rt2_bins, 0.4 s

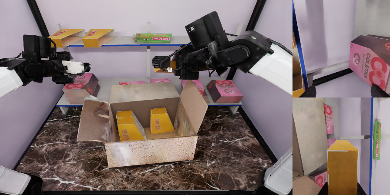R 316 -99 384, 76 36 -53, 58 -1 82, 30. L 419 328 320, 87 -10 -48, -48 -3 -87, 72. Camera -173 0 653, 76 1 -65, 0 -100 -1

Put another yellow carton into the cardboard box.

0 98 143 107 130 162 141 174 150 167 144 130 90 125 30
